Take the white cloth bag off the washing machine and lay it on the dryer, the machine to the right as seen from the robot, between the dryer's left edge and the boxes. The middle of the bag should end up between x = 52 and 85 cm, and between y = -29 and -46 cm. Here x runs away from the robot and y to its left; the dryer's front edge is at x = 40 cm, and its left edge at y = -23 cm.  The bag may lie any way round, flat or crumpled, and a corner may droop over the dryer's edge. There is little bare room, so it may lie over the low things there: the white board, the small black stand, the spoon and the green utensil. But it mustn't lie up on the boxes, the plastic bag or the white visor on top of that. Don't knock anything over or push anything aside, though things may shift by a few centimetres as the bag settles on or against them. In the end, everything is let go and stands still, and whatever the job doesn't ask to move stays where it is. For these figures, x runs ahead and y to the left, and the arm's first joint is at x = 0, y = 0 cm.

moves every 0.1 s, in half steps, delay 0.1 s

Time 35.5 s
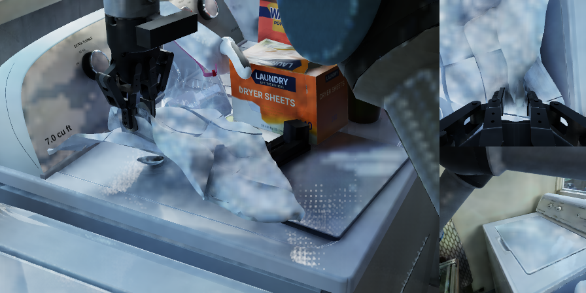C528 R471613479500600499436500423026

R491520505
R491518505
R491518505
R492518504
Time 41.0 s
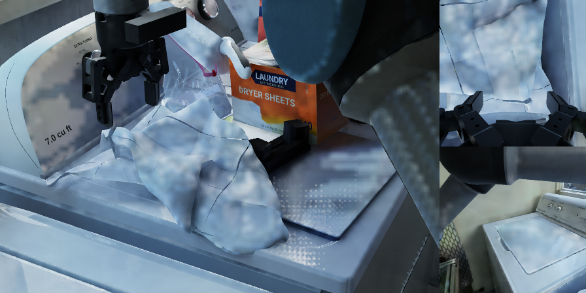C528 R468613481501600499436500423085

R499458502
R499458502
R499458502
R499462502
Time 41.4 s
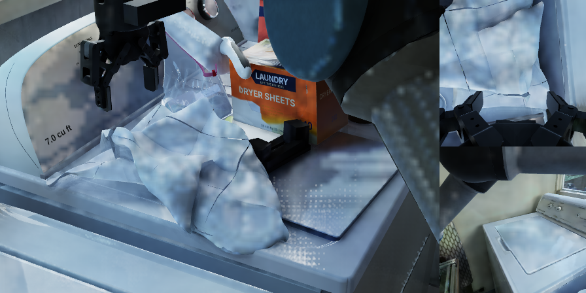C528 R468606481501600499436500423085

R499476502
R500486500
R500492500
R500492500
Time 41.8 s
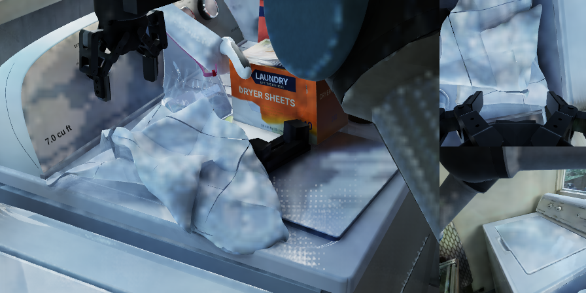C528 R468603481501600499436500423085

R499494502
R499496502
hold
hold
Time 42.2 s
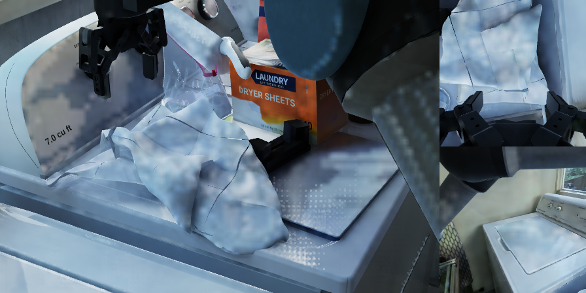C528 R467602481501600499436500423085

hold
hold
hold
hold
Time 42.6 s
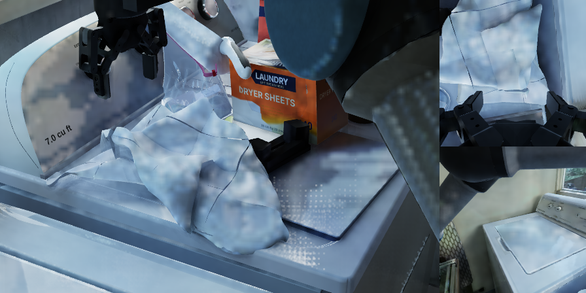C528 R467602481501600499436500423085

hold
hold
hold
hold
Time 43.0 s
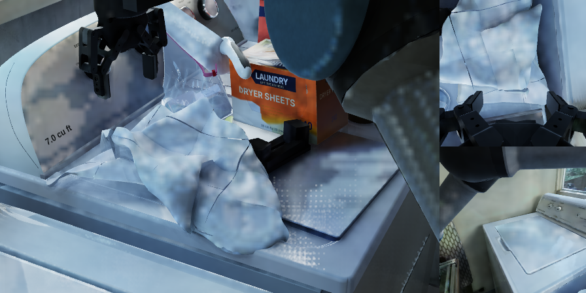C528 R467602481501600499436500423085

hold
hold
hold
hold
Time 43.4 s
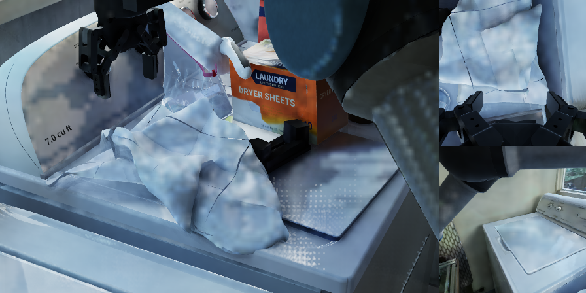C528 R467602481501600499436500423085

done
